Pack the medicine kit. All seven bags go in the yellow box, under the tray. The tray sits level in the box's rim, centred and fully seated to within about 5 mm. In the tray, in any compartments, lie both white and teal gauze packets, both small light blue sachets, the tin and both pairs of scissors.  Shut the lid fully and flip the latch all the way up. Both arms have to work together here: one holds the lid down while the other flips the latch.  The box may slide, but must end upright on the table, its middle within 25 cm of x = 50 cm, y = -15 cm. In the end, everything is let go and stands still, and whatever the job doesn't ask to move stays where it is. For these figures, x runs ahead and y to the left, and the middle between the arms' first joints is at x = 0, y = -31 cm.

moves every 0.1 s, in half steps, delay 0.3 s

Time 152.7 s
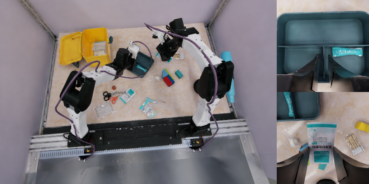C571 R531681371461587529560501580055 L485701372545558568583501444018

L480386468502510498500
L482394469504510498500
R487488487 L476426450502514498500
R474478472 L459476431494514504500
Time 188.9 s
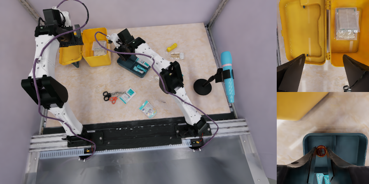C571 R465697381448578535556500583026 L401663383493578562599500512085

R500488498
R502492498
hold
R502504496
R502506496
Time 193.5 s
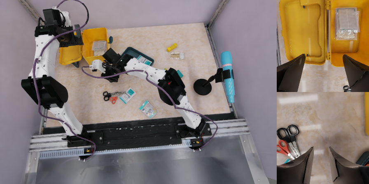C571 R447694339436577501501499600036 L401663383493578562599500512085

R489508435494476496540
R494512443494480496540
R494516449494482496540
R496520452494482494516
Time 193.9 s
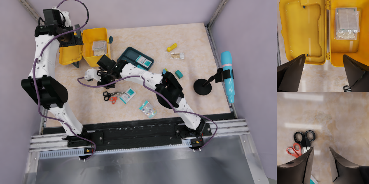C571 R442694328436577492485498599042 L401663383493578562599500512085

R496522454492484493511
R497524456492486493500
R499526458492488493500
R499530460493488491500
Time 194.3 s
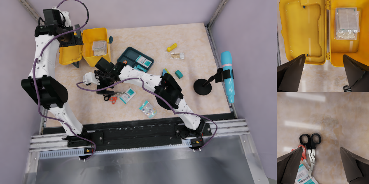C571 R440694324436576488478497598088 L401663383493578562599500512085

R499532458493488491500
R501532462491490491500
R502532468491492491500
R506532472491494491500
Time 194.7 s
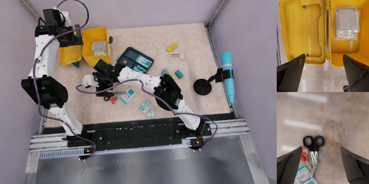C571 R439694321436576486475496597089 L401663383493578562599500512085

R508532477491494489500
R508530477491494491500
R506530476491494491500
R508528477493496491500
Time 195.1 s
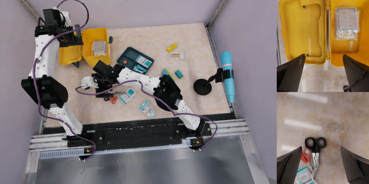C571 R438694320437576485473496596089 L401663383493578562599500512085

R505518482494496494500
R503506488
hold
R500498504
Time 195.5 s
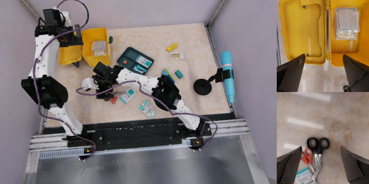C571 R439697318439577482471500596089 L401663383493578562599500512085

R500498504
R500496504
R500498504
R500498504
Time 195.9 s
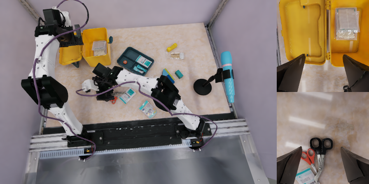C571 R439698317440578480470501595089 L401663383493578562599500512085

R500498504
R500498504
R498498504
R500498504
R498498504
R498498504
R500498504
R498498504
R498498504
R498498504
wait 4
R500516498
R500528496
R500538496
R506546494
R509546493
R509546493498502494500
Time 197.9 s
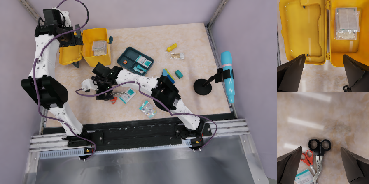C571 R438698317439577481470500595089 L401663383493578562599500512085

R511542493498502494500
R511542493498502494500
R511542493498502494500
R511542493496500494500
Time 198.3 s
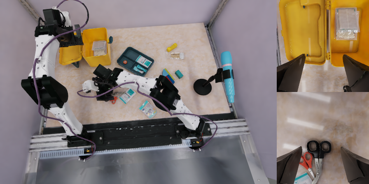C571 R438701317438576481470499595089 L401663383493578562599500512085

R511538493496502494500
R513532493496502494500
R513526493496502494500
R513522493496502494500
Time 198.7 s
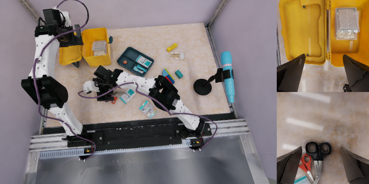C571 R437704317438576481470499595089 L401663383493578562599500512085

R513522493496500494500
R513522491496500494500
R513522493496502494500
R511518493
R506510496
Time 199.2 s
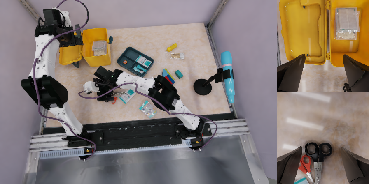C571 R437705317438576481470499595089 L401663383493578562599500512085

R504506496
R506506496
R506506496
R506506496
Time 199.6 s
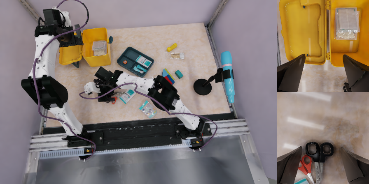C571 R438706317439577481470500595089 L401663383493578562599500512085

R506506496498500496460
R506506496498500496460
R506506496498500496460
R506506494498500496460
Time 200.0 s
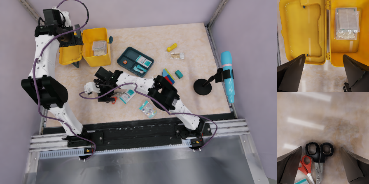C571 R438706317439577481470500595084 L401663383493578562599500512085

R506506494498500496460
R508506497498500496460
R506506496
R506506496
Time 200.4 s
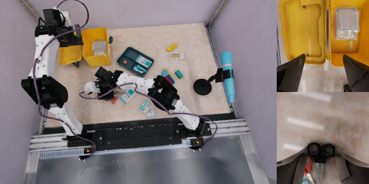C571 R438706317439577481470500596062 L401663383493578562599500512085

R506504496
R504504498
R504504498
R504504498
R504504498
R504504498
R504474498
R504442498
R506404502500506500490
R497368512502512506490
R494366546507520517490
R496364576512524525490
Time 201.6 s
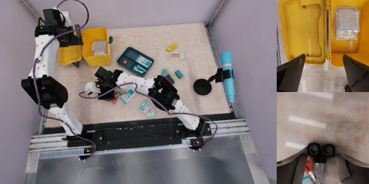C571 R441706316443579479471504596062 L401663383493578562599500512085

R501376588514526527490
R508384607516528529490
R511394617518528529490
R510402609518526529490
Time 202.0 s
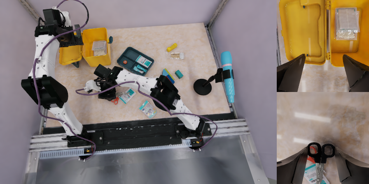C571 R445701316448583480478510597062 L401663383493578562599500512085

R510406609520526530490
R507406611522526532490
R501400610523524534490
R503396619525526534490
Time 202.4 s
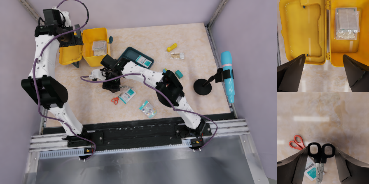C571 R452698328446583487492510599062 L401663383493578562599500512085

R503394623527526534490
R492394598528520532490
R489394595528518532490
R492392600530518532490
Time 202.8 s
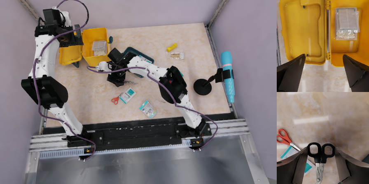C571 R458699339445583494505511599062 L401663383493578562599500512085

R501390616530522532490
R492390604532518533490
R493390610532520533490
R493390614532520531490
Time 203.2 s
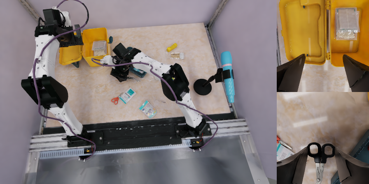C571 R463699347444583499514511598062 L401663383493578562599500512085

R484392599532516531490
R490394608532518529490
R502412608530520526490
R510416623528524524490
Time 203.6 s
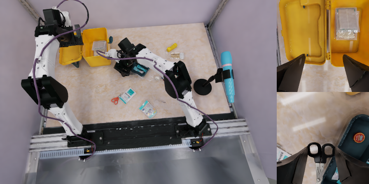C571 R467697356442582506523509597062 L401663383493578562599500512085

R516422632528526524490
R516428632528526522490
R520432624527526520490
R521432622527526518490
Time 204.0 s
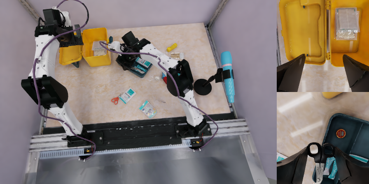C571 R471693366441579514532507594062 L401663383493578562599500512085

R519430618527524518490
R511430595525518516490
R506448579523514514490
R501460566521510514490
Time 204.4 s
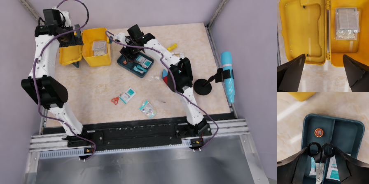C571 R476692379442578524544505590062 L401663383493578562599500512085

R499466564521510514490
R495460562523508514490
R493454562525506514490
R489448561527504516490
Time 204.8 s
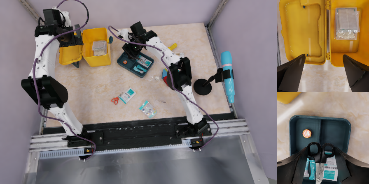C571 R479694384444578527550505587062 L401663383493578562599500512085

R483448559527502516490
R483450559527502516490
R484454557527502516490
R483452559527502516490
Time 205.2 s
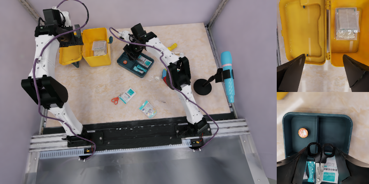C571 R481698385446580527551506586062 L401663383493578562599500512085

R484454557527502516490
R486454555527502516490
R486454555525502516490
R488454553525502514490
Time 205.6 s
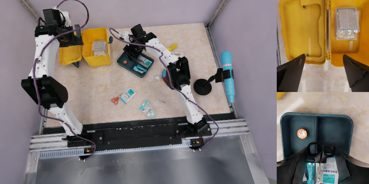C571 R480700385446580527551506586062 L401663383493578562599500512085

R488454549523502514490
R488454549523502514490
R488454549523502514490
R488454547523502514490
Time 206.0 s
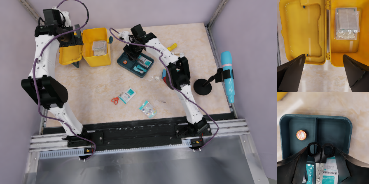C571 R480700386445579528551506586062 L401663383493578562599500512085

R487456541521502512490
R486460531517500509490
R486466521513500507490
R489470513510498505490
R491476509508498505490
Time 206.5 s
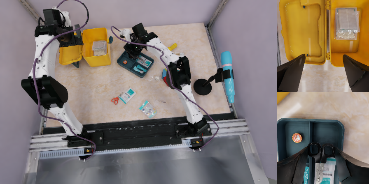C571 R480698390443576532553503585062 L401663383493578562599500512085

R496482504
R498490500
R498494496
R500494496
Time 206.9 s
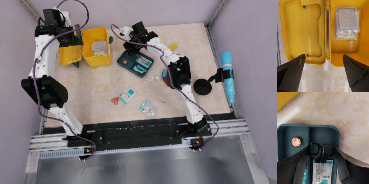C571 R479695392441573535553501585062 L401663383493578562599500512085

R500494496
R500494496
R498494496
R500494496
R500494496
R500496496
R500494496
R500496496
R500496496
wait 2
R502506498
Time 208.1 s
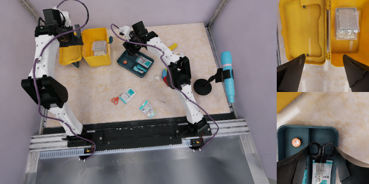C571 R479694393441572536552500585062 L401663383493578562599500512085

R502506498
hold
hold
hold
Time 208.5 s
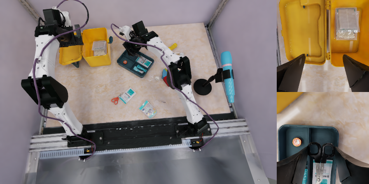C571 R479694392441572536552501585062 L401663383493578562599500512085

hold
R502512502
R502524504
R502522504500500500514
R500512506502500500511
R497502510504502502510
R499504508
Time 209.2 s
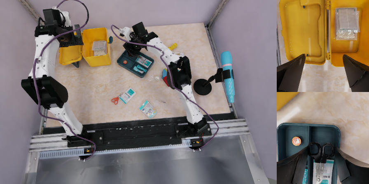C571 R479696391441573534552501585062 L401663383493578562599500512085

R500504506
R500502506
R500498506
R500498506
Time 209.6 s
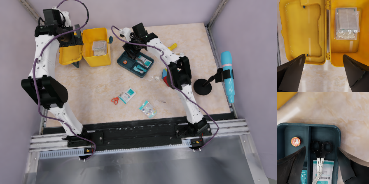C571 R479697392441573535552501585072 L401663383493578562599500512085

R498460494502496500500
R495420482504492502500
R488420453502478500500
R478426428502466500500
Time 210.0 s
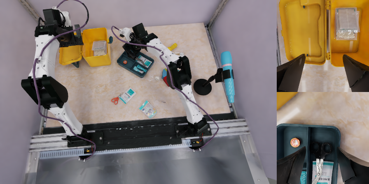C571 R479697392441572536552501585072 L401663383493578562599500512085

R476452422502464500500
R470492401496458496500
R463524389490454493500
R464532401490456493500
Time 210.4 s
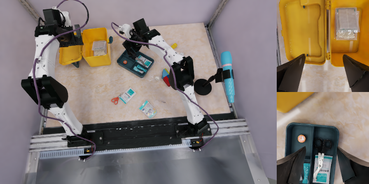C571 R479686389437570534546498589072 L401663383493578562599500512085

R466526399492456493500
R470516395494454494500
R474508402494458494500
R470502397496454496500
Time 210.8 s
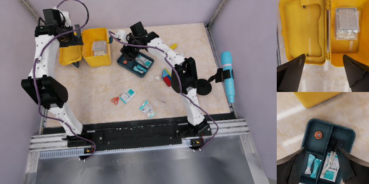C571 R474686377433571522529499596072 L401663383493578562599500512085

R468508393494454496500
R476516398492456493500
R476518392491456491500
R477518388493454491500
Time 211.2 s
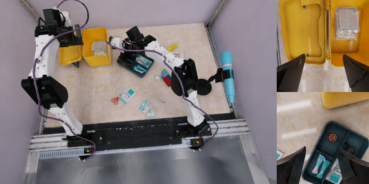C571 R470685365431572510511497599072 L401663383493578562599500512085

R482518394491458491500
R481516388491456491500
R481514388492454493500
R486514397493458491500
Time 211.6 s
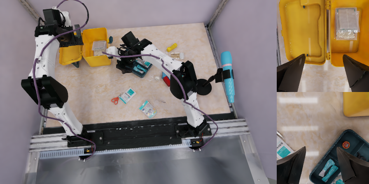C571 R466685353432573497492497600072 L401663383493578562599500512085

R484514390491454491500
R485512386491454491500
R486512395491458491500
R484510392492456493500
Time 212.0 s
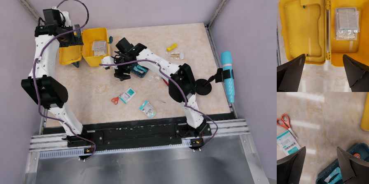C571 R462686341435574485473496596072 L401663383493578562599500512085

R482508390492454493500
R486508401492458493500
R486512401493456491500
R487522405493456491500
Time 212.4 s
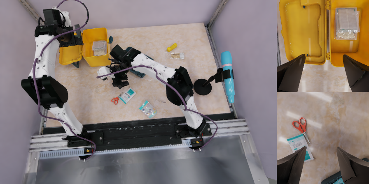C571 R459687328440576473455497589072 L401663383493578562599500512085

R491532411491458489500
R498554426489464487500
R504572442487470483500
R509578457487474483500
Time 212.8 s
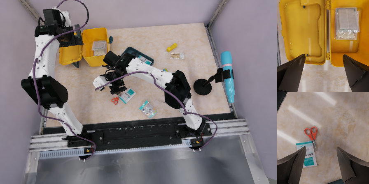C571 R455684317445576464439493579072 L401663383493578562599500512085

R511572463487478483500
R509562463487480487500
R507554462487482487500
R507552460487482487500
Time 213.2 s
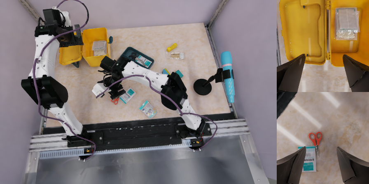C571 R453688313452577458429493570072 L401663383493578562599500512085

R507556460487484487500
R509558461487484485500
R509552463485486487500
R513548463485490485500
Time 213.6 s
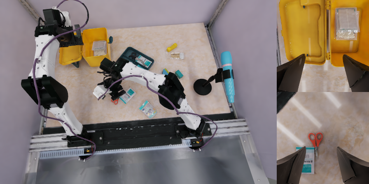C571 R453691312454577457425493566072 L401663383493578562599500512085

R511544465485492485500
R513538467485494485500
R513538467485494485500
R511538467485494487500
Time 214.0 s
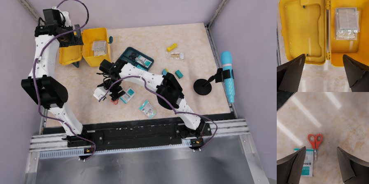C571 R452693311455578456423492563072 L401663383493578562599500512085

R510536469487494487500
R512526477489496489500
R509510489494498494500
R502496498
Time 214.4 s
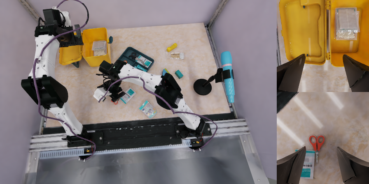C571 R453695309458577453422496562072 L401663383493578562599500512085

R500492504
R498494504
R500496504
R500496504
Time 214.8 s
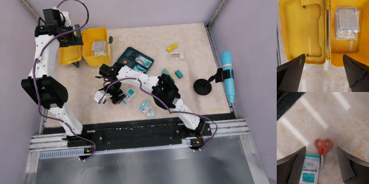C571 R454698307462577449421502561072 L401663383493578562599500512085

R500496504
R500496504
R500498504
R500496504
R500498504
R500498502
R500498502
R500498504
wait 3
R498508502500504502500
R496518502500506502500
R498526500500508500500
R496524500500510500500
R496518502502510502500
R496514504502508502500
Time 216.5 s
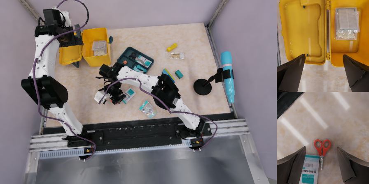C571 R454700307462577449421502561072 L401663383493578562599500512085

R496510504502506502500
R496504504
R498508502
R502514500
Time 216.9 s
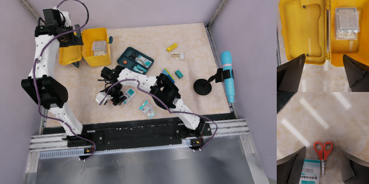C571 R454705306461577450423503563072 L401663383493578562599500512085

R502512500
R502510500
R504508500
R506508498
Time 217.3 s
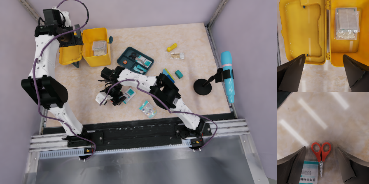C571 R453706307460577450423501564072 L401663383493578562599500512085

R506508498
R508508497
R508506497
R508506499
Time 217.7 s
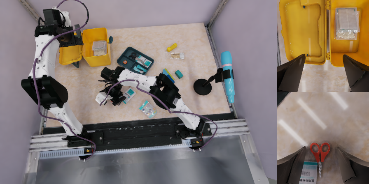C571 R453706307459577451423500564072 L401663383493578562599500512085

R506506498
R506506498
R506506496
R506506498
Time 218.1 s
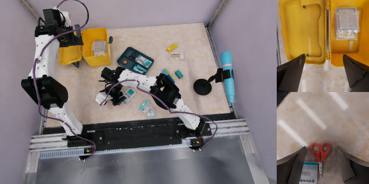C571 R453706307458577451424500564072 L401663383493578562599500512085

R506506498
R504506500
R504506500
R504506500
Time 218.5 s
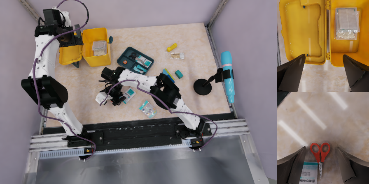C571 R453706307458577451424500565072 L401663383493578562599500512085

R504506500
R504506500
R504506500
R504506500
R504506500
R502506498
R502506498
R502506498500500498460
R504504500500500498460
R504504500500500498460
R504504498500498498460
R504504498500498498460
R504504500500498498460
